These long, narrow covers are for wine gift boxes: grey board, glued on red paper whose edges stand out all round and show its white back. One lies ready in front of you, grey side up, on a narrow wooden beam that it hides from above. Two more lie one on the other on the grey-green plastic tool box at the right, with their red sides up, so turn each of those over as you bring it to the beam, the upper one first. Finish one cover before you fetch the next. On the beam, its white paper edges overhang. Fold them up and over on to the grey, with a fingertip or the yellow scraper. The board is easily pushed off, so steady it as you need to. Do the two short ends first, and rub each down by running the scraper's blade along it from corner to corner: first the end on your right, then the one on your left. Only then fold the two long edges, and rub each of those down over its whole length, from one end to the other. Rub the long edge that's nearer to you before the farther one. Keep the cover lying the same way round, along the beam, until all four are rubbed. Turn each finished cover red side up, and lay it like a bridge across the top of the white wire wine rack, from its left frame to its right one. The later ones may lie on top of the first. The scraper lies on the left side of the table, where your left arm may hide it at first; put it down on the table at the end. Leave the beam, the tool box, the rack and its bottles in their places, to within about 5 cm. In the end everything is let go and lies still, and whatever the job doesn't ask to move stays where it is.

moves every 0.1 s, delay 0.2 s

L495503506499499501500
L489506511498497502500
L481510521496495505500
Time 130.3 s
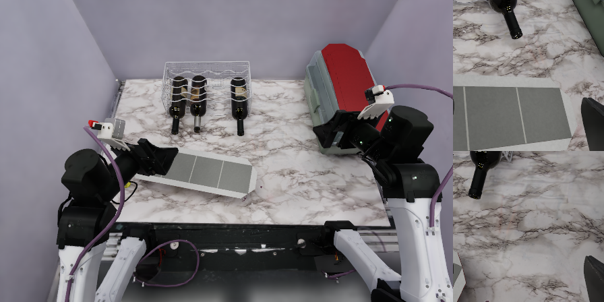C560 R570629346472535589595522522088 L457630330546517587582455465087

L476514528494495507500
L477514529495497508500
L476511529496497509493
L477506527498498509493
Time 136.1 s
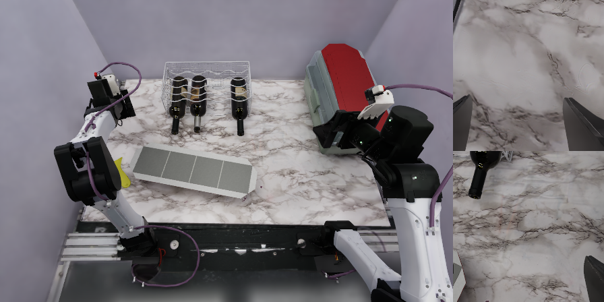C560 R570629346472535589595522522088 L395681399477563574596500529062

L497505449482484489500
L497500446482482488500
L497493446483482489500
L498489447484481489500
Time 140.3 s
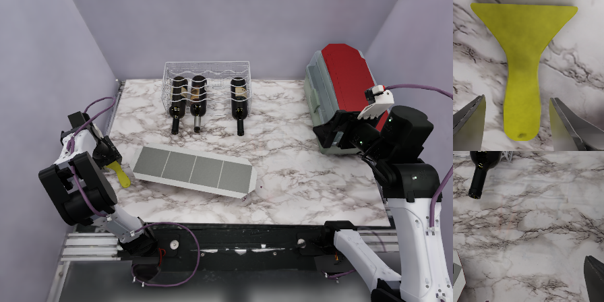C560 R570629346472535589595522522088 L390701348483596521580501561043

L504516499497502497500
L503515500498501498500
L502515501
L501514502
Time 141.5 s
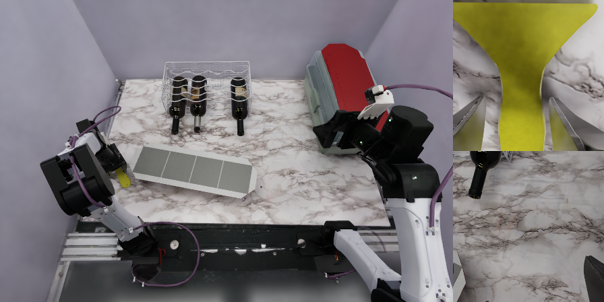C560 R570629346472535589595522522088 L392709346487598517581501559043

L501505503
L501503502
L501501502
hold
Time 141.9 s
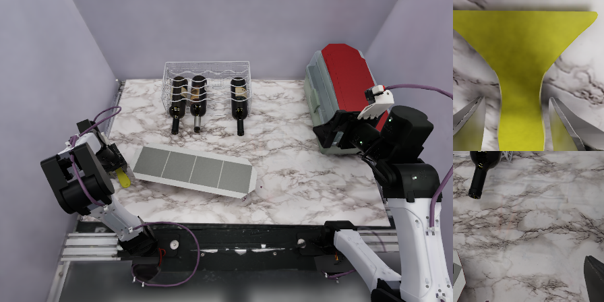C560 R570629346472535589595522522088 L392710346487598517581500559043

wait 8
L500502502500501500494
L501503502500501500494
L500502502500500500460
L500502501500500500462
L501503500499500500474
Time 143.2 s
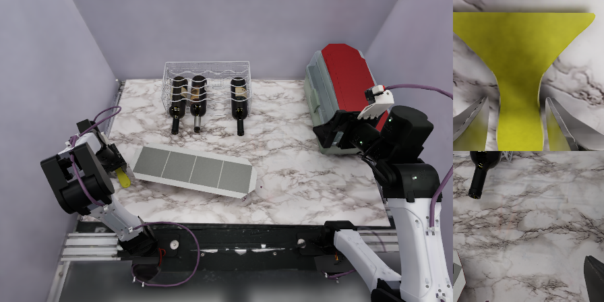C560 R570629346472535589595522522088 L392710347487598517581500559028

L501502500499500500474
L501502500499500500474
L501502500
L501502500
L501498500
L501493500
L501479500
L502465500
L502450501
L503440502
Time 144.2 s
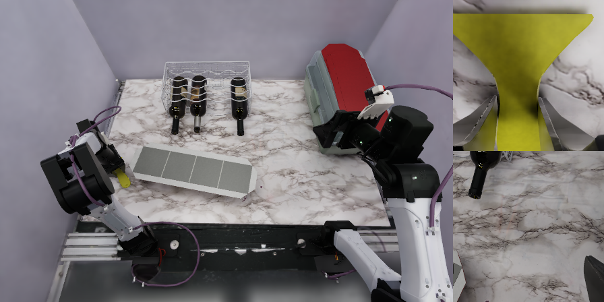C560 R570629346472535589595522522088 L392708346488598516581500559028

L505438499
R497501501499499502500 L510436497502501501490
R494503501498498503500 L514436495501502500490
R492503502498498504500 L515442494501503500490
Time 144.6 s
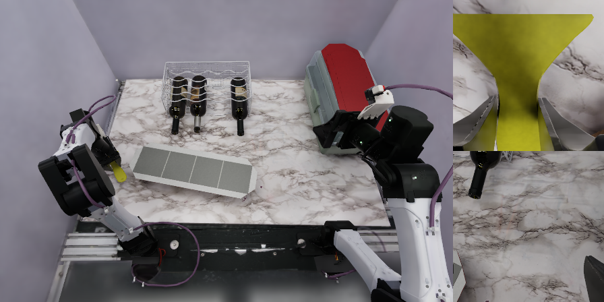C560 R570629346472535589595522522088 L392696349488598516581500558028

R483507503495496509494 L526448496501507500490
R474510505493494514494 L536455496502512500490
R474509504494493513495 L534463495502511500490
R471509506493492515494 L536465498503514500490
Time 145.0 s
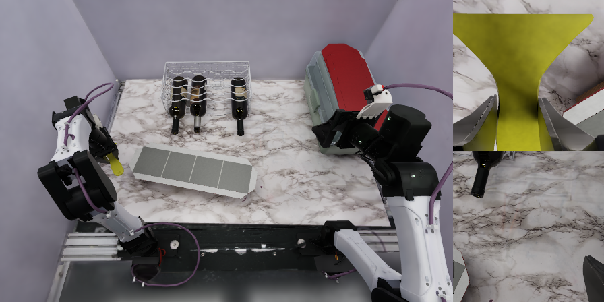C560 R568631346469537587594527522083 L397685350489598517585500553028

R468506506494492517495 L537467500504516500490
R469505506495492517500 L534470501504516501490
R466505505495492518495 L540470502506518501490
R466503506494492519495 L540469502506518501490
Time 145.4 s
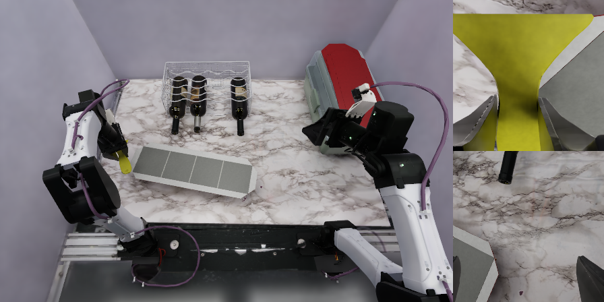C560 R560636349458541581588541524078 L409680351493598518592499539028

R468502506495492517500 L535470502506516501490
R467503506494491518494 L538469502506517500490
R466504506494491519495 L538470502506518500490
R468502505495492518500 L535471501506516500490
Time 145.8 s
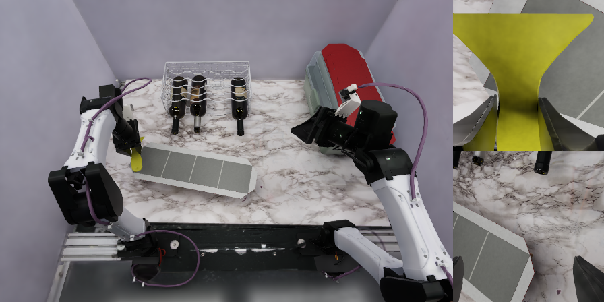C560 R553640351448540575579556525072 L420677353497598521598498522028

R466502505495491519495 L538469502507518500490
R465501505495491519495 L538468502507518500490
R468499504496491518500 L534469501507516500490
R466500504495491518494 L537470502507517499490
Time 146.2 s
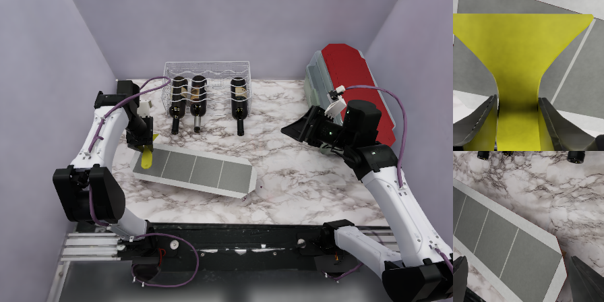C560 R545643352438537569568569524065 L432674355501597523600498504028

R466500504494491519495 L538472501506518499490
R468498503495491518500 L534473501505516499490
R467500503495491519495 L537474502505518499490
R466499503495491520495 L538477503503518499490
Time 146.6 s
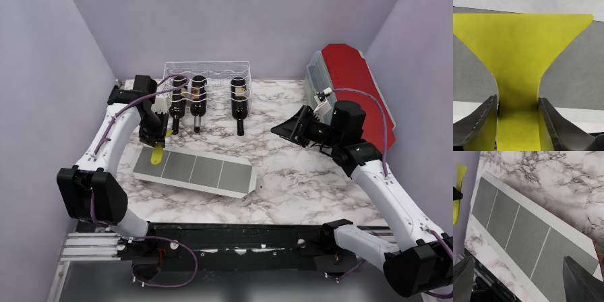C560 R536647354428533561555581522060 L445669356506596528599498485028

R469497502496491518500 L533481501502517500490
R468498503495491519494 L537481501502518500490
R468496503495491520495 L537479501503519500490
R470496502497492518500 L533479501503517499490
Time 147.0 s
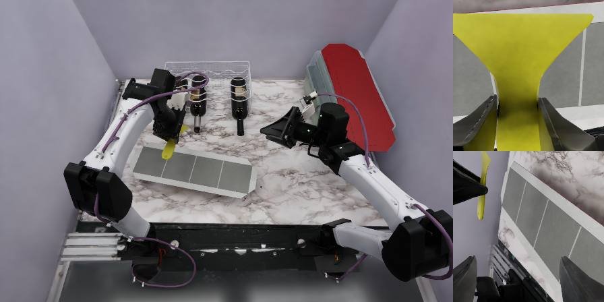C560 R528651356420526555541590517054 L456666359512595528595498468028

R467497502496491518500 L536478502504518499490
R467494503497492518500 L535479501503518499490
R469493503498492517500 L533479500503517499490
R470493503499494513494 L531480500503516499490
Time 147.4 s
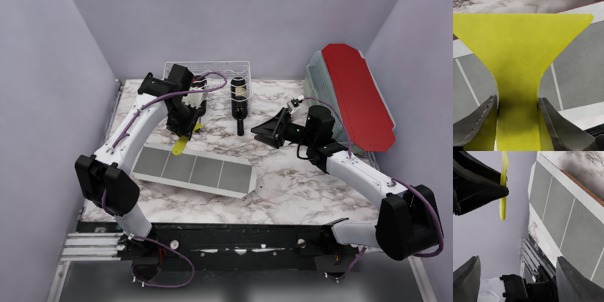C560 R519654359414517548526596512051 L468663361517595528587499451028

R473491504500495511494 L524482498502514499490
R474488504502496508495 L520482498502512500490
R477487507503498507500 L517483497502510499490
R481483508504499506500 L514484496501509499490
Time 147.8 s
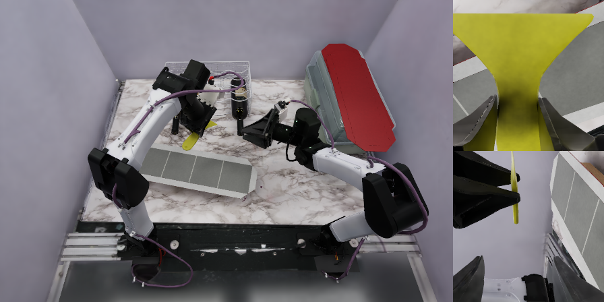C560 R511657359410512543517598507045 L477661363521594527579500439028

R486480508505500506500 L508485495501506499490
R488482508505500505500 L506485495501505499490
R488484508504500504500 L505486495501505499490
R487486508504500503500 L506486495501505499490
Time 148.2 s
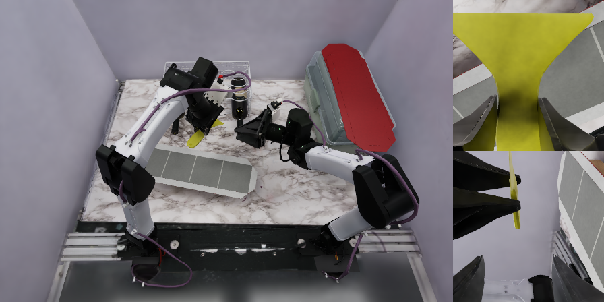C560 R507657361409510541514599507045 L481660363522594526575500434028

R486486507504500503500 L508486496502505499490
R487486507504501503500 L508486495502505499490
R489486506504501503500 L506486495501504499490
R492486505504501503500 L503486496501503499490
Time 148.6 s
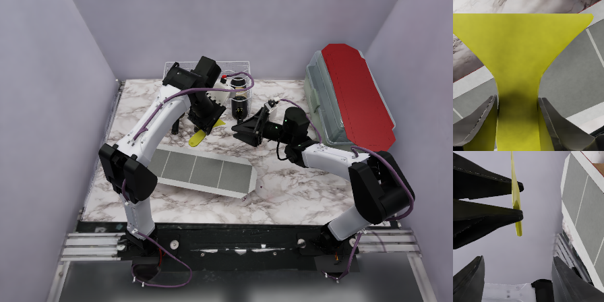C560 R504657362409509541513599508045 L483660363523594525573500431028

R494486505504500502500 L500487496
R495486504504500502500 L499488495
R495486504504500502500 L499488494
R496489503503500502500 L499487495
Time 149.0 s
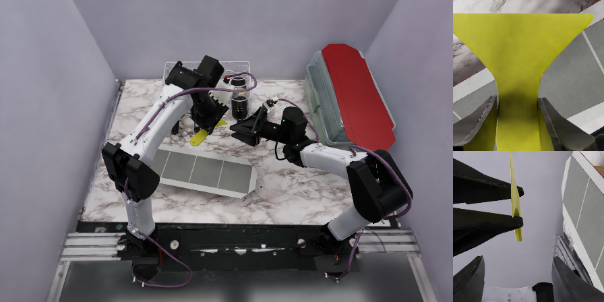C560 R503656362409509541513599508045 L484659363523594524572500430028

R496490503503500502500 L500488495
R497494501 L500490496
R498497501 L499494497
R499498500 L499495498
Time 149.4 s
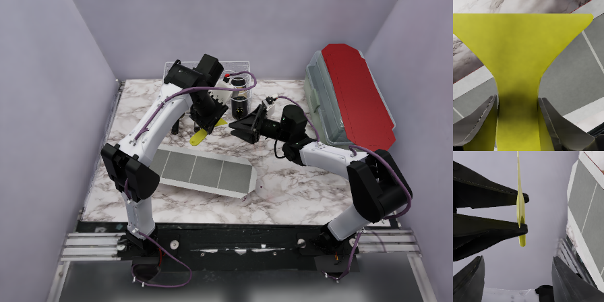C560 R503654363409506541512599511045 L484657363524594524571500430028

L500495499
L500495499
L500496500
L500496500
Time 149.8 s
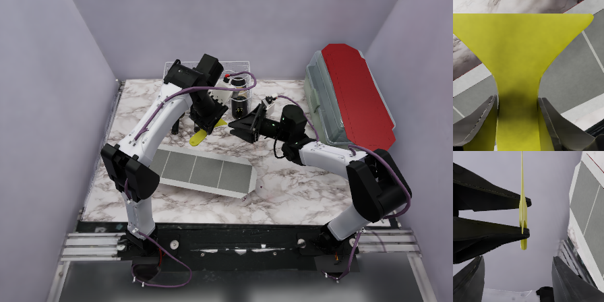C560 R502653363409506542511599511045 L484657362524594524571500429028

L500496500
L500497500
hold
hold
hold
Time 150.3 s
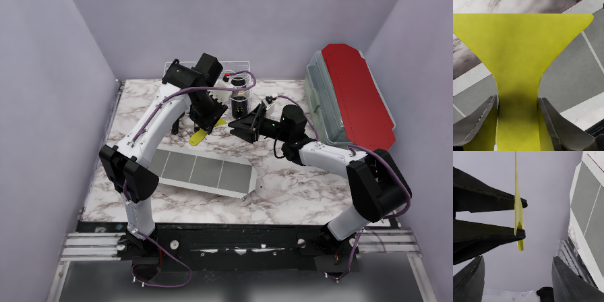C560 R502653363409506542511599511045 L484656362525594525571500429028

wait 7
R497501505500502498500
R493503509500503497500
R484503514500503497495
R480507515500503497495
R483510512499502497500
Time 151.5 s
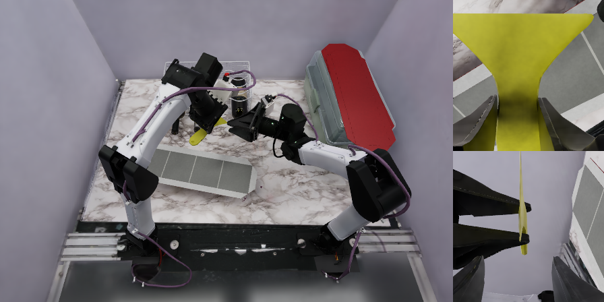C560 R500651365410504543511599513044 L484656362525593525571500429028

R486511510498502497500
R489508509499502497500
R488506509
R489506506
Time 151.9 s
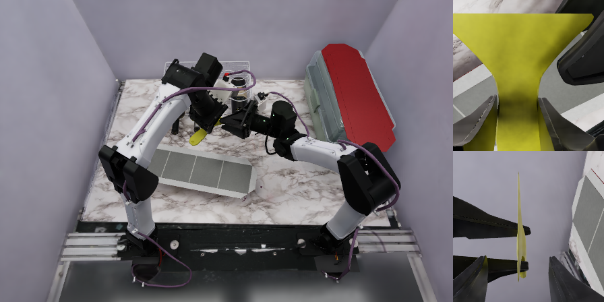C560 R495652368410505544512599512041 L484656362525593525571500429028

R491508505499500498500
R493508504
R492507503499499498500
R491506502
